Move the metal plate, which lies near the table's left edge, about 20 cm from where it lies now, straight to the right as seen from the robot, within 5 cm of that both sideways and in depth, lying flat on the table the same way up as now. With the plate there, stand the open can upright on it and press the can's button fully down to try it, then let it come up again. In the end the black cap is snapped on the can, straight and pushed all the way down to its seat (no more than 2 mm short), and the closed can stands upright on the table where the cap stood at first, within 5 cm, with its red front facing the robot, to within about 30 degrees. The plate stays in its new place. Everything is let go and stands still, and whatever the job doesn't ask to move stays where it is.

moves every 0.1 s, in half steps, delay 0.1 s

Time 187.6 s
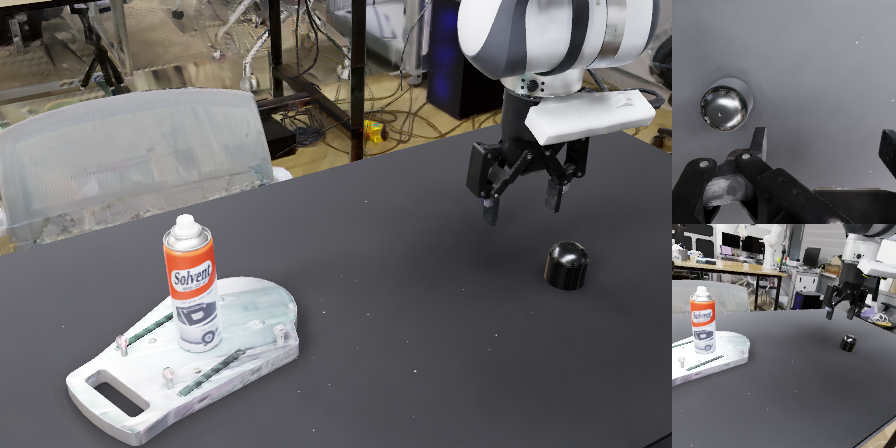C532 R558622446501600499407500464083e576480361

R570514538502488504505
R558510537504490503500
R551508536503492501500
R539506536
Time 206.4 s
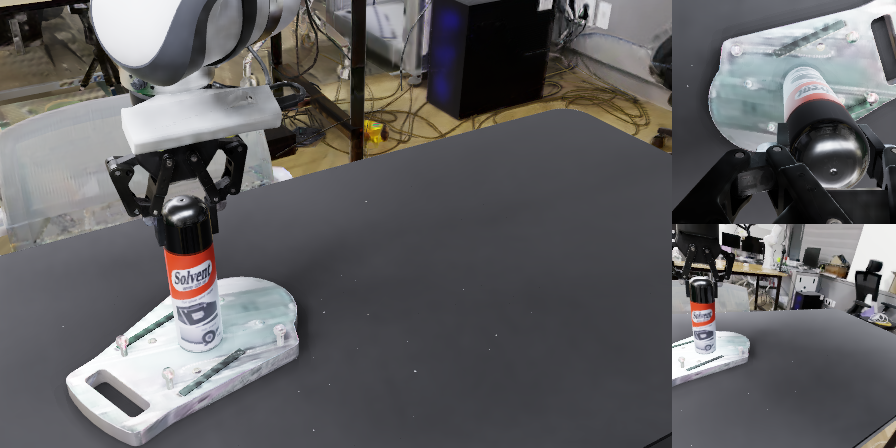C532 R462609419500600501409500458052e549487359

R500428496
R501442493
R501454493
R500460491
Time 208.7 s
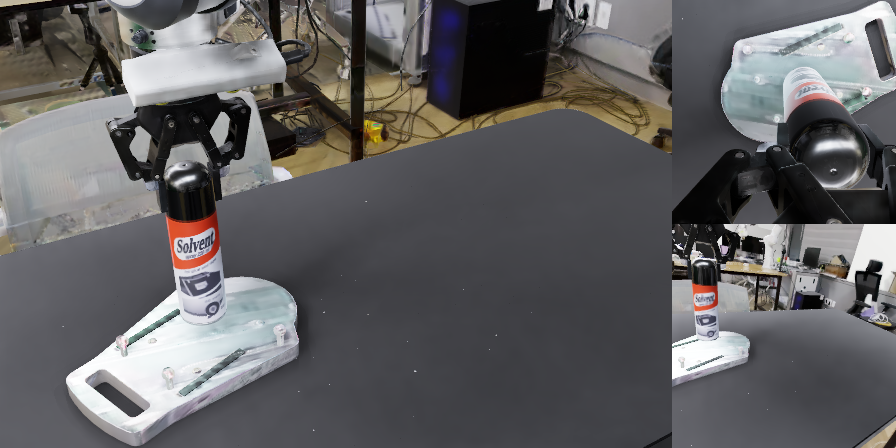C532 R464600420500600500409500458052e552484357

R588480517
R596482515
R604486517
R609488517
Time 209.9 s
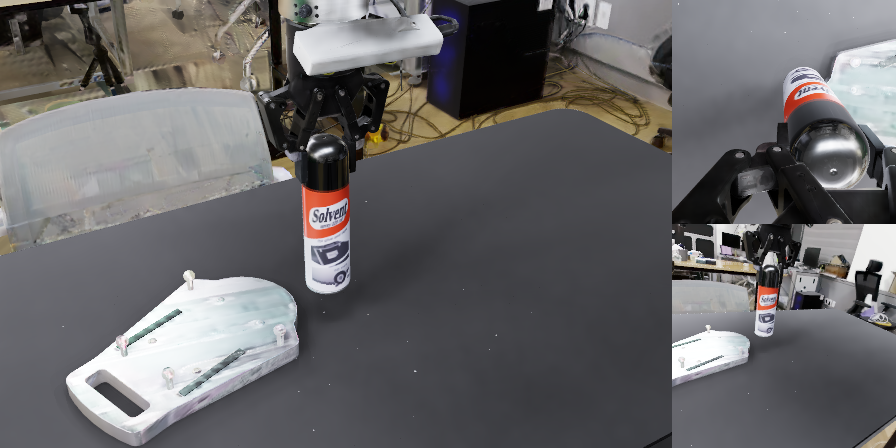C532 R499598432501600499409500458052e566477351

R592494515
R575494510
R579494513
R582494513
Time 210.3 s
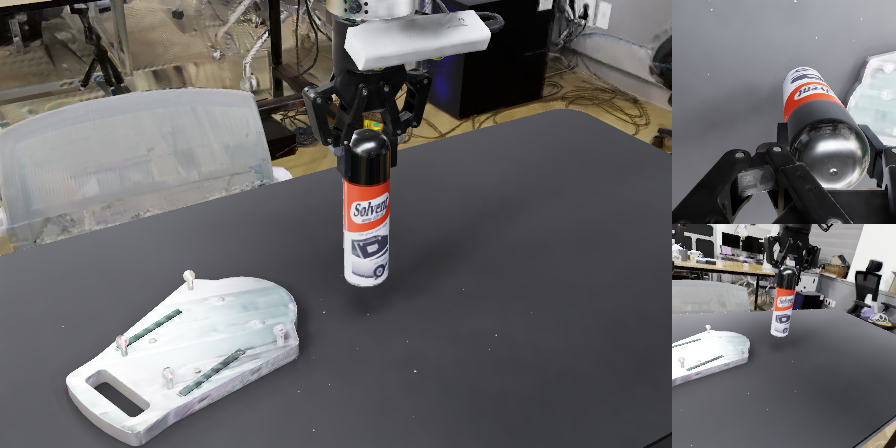C532 R511598436501600499409500458052e569476349

R590496516
R572494512
R575496513
R577496513
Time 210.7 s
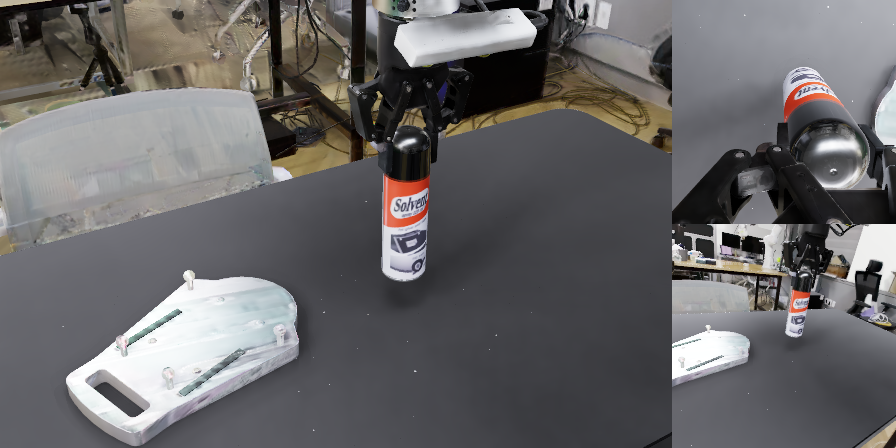C532 R522599439501600499409500458052e572475349

R587498515
R571498510
R575498513
R577498513
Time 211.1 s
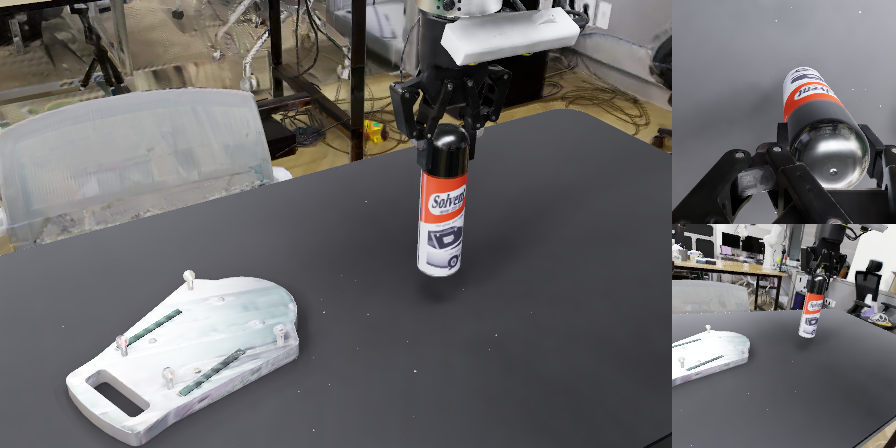C532 R533600443501600499409500458052e574475349

R586500518
R570498513
R573498514
R574500515
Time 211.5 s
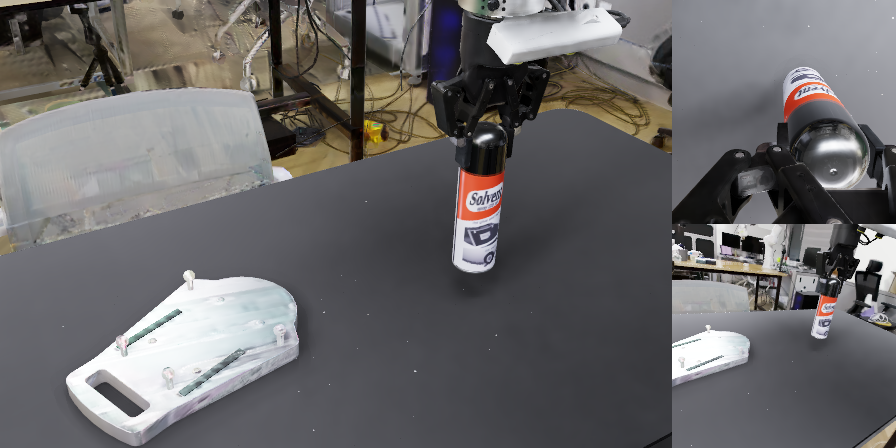C532 R545601446501600499409500458052e576475349

R582502518
R567500515
R570502517
R573504518
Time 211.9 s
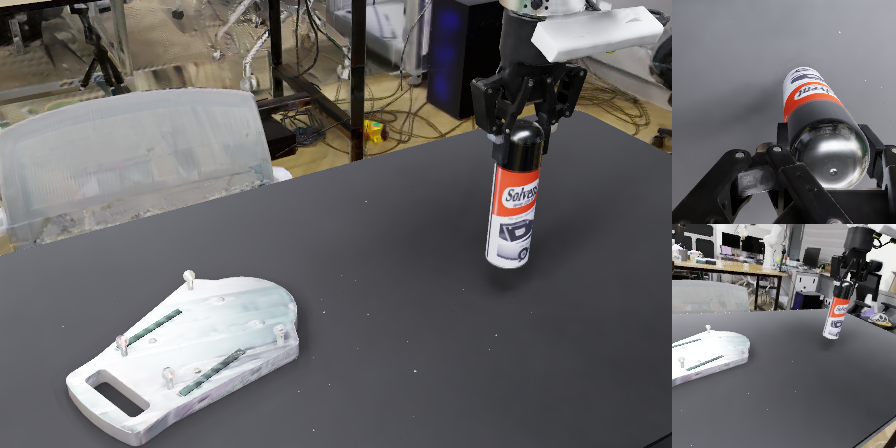C532 R556601449500600499409500458052e578475350

R583508524
R565508520
R567518524
R568526525
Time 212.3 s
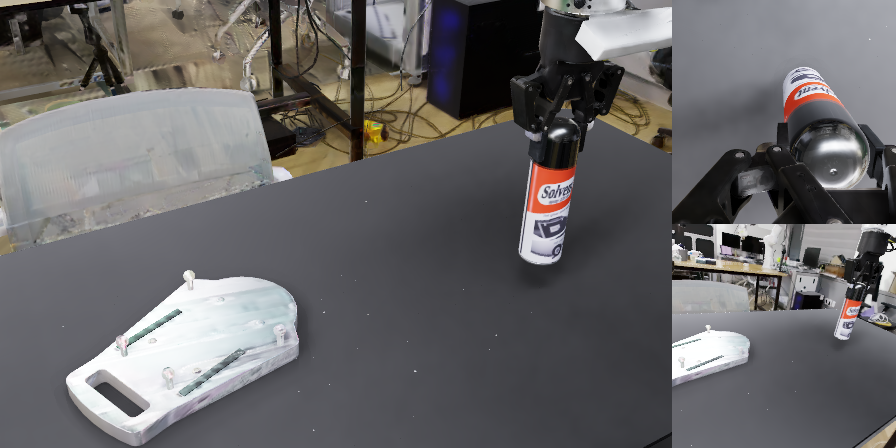C532 R567602451500600500409500458052e580475351

R564530527
R554548526
R542560523
R522558520
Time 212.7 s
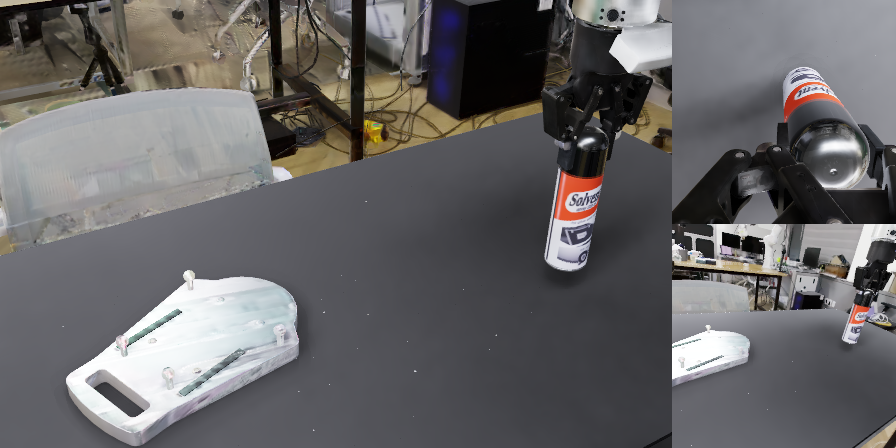C532 R576606454500600500409500458052e581476354

R510552515
R503536514
R502524512
R502514512
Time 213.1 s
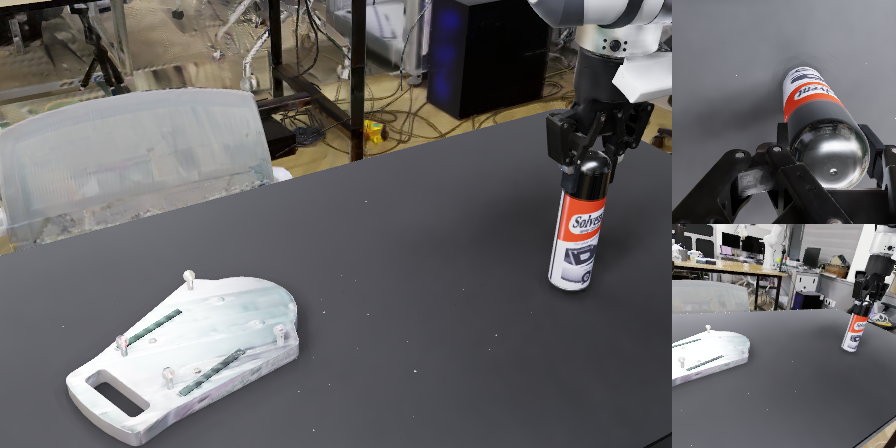C532 R578614454500600499409500458052e580478360

R501508511
R500506509
R502506508
R502506508
R501506506
R501506506500498500529
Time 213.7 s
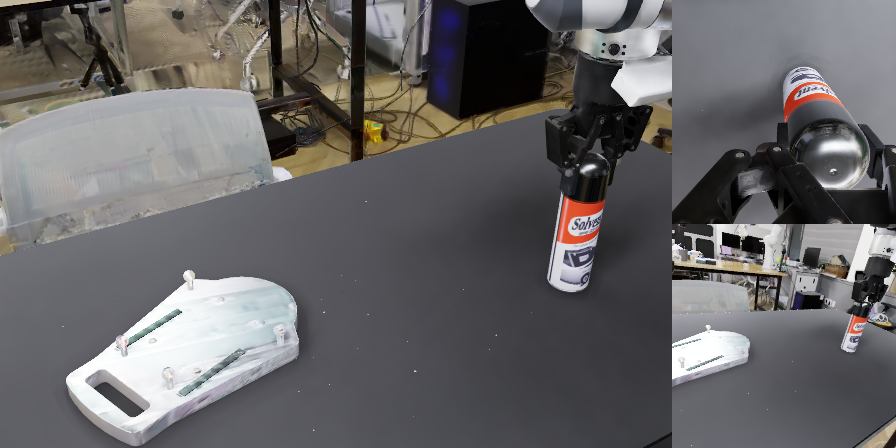C532 R578615455500600500409500458052e580479361

R501506506500500500529
R501506506500500500529
R502506504499500498521
R500502500499500498512
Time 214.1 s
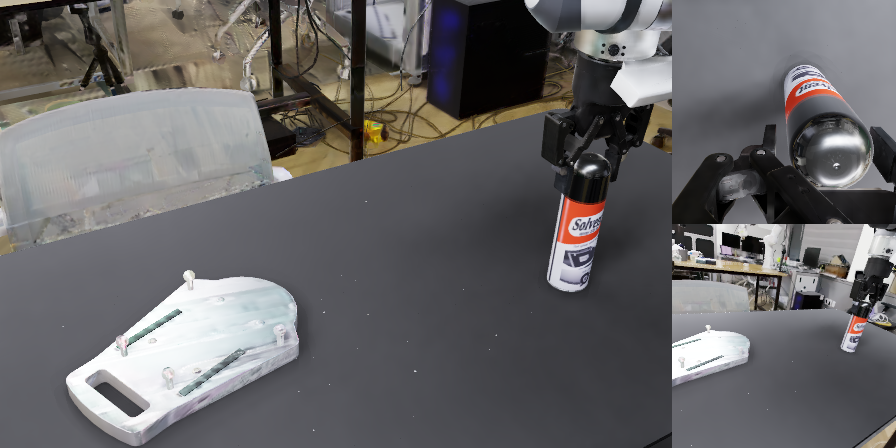C532 R578615456499600500409500458073e580479361

hold
hold
R499496498
R501498497
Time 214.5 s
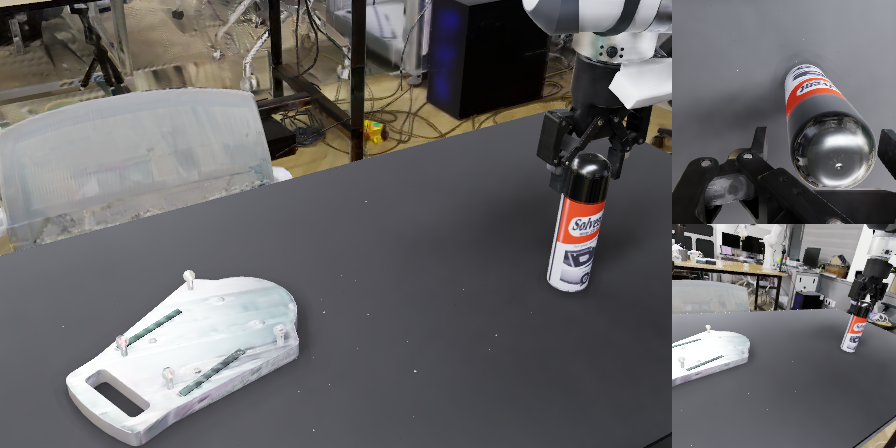C532 R578616456500600500410500457081e580480362

R503498496
R503498496
R501498497
R501498497
R501454497
R501410497
R500370496500500500507
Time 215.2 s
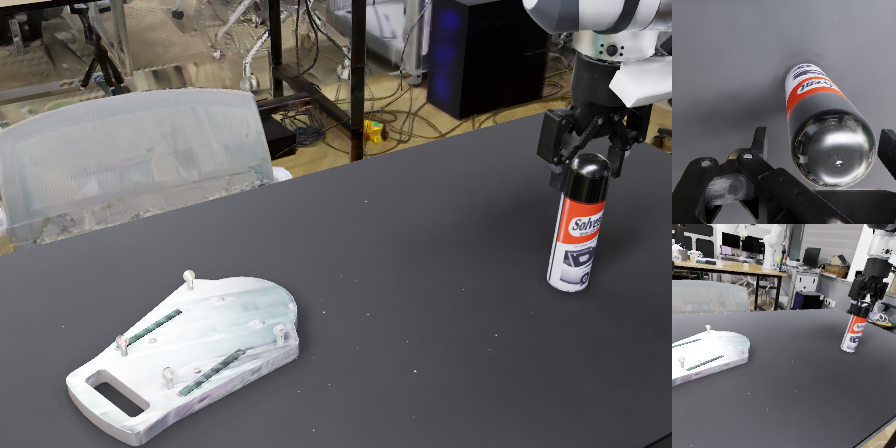C532 R578615456500600500410500457081e580479361

R501344493500500500507
R503378489500502500506
R504426486
R506472486
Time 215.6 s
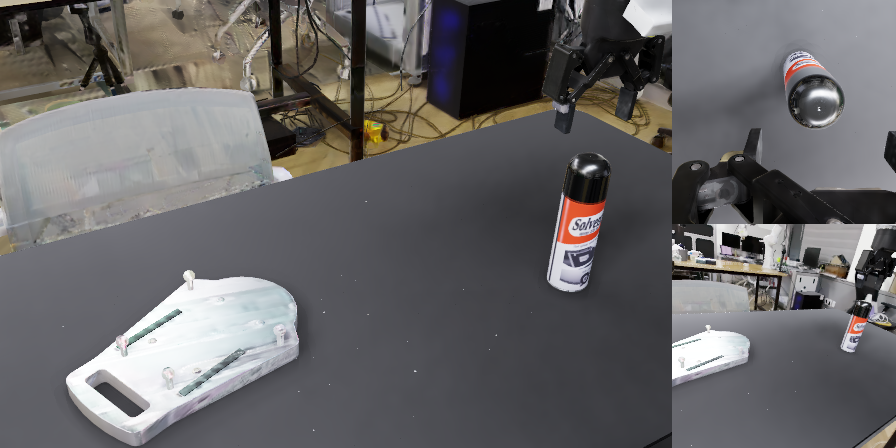C532 R577596457498600501410499457088e582475352

R505500488
R505508488
R504508491
R503506494
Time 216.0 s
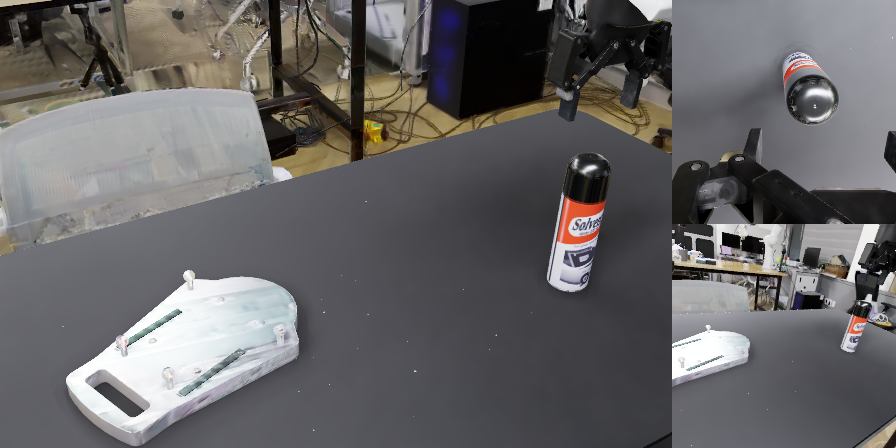C532 R578593456498600500410499457088e583474349

R501502497
hold
hold
hold
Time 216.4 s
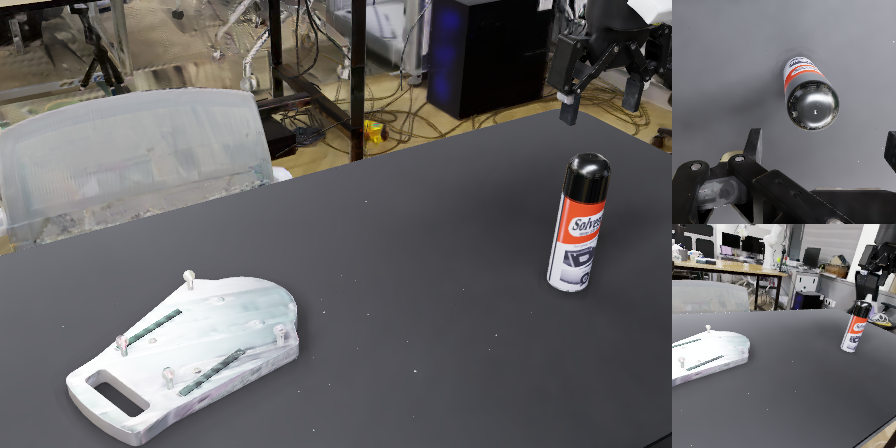C532 R578594456499600500409499458088e582475349

hold
hold
hold
hold
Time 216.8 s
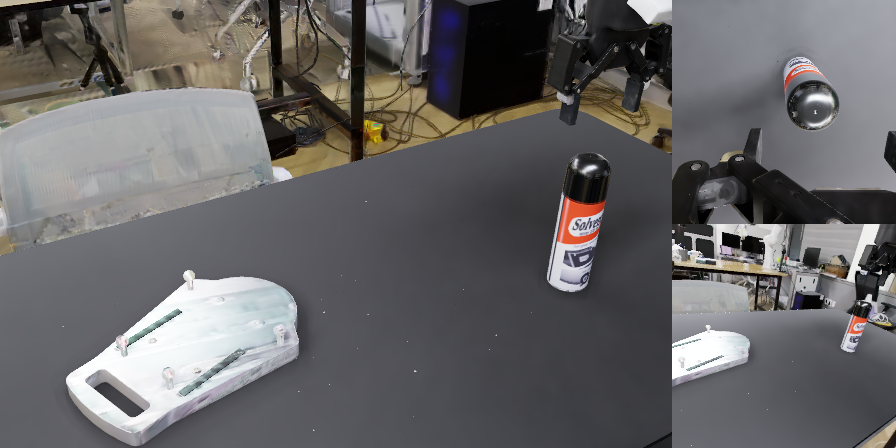C532 R578594456499600500409499458088e582475349

hold
hold
hold
hold
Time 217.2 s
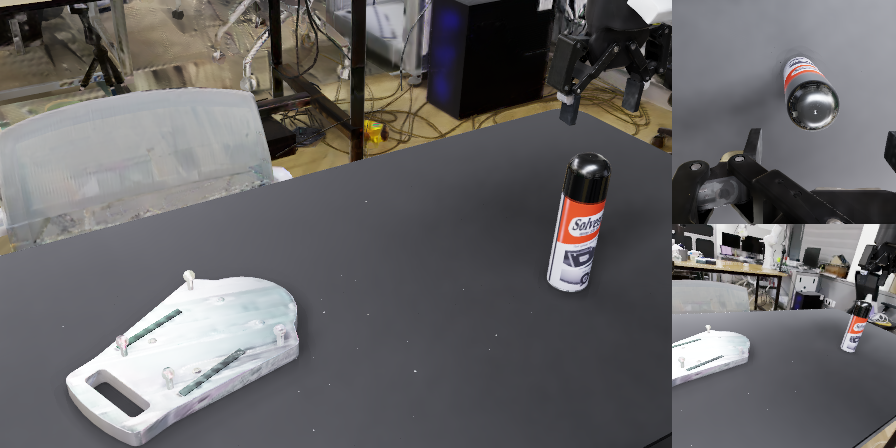C532 R578594456499600500409499458088e582475349

hold
hold
hold
hold
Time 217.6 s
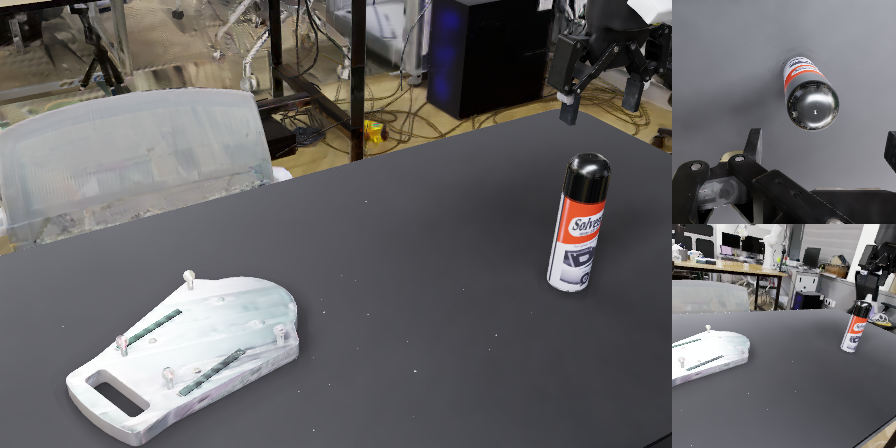C532 R578594456499600500409499458088e582475349

done
